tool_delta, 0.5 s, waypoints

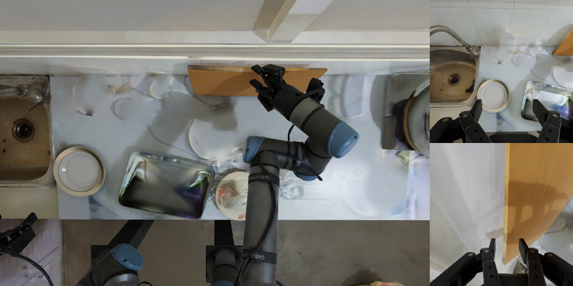R 116 746 124, -56 59 58, 0 70 -71, 44. L -491 603 -236, 4 89 45, 100 -4 -1, 88. Camera 1007, 0 100 -10, 100 0 0

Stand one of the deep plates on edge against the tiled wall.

R474546464482501508494
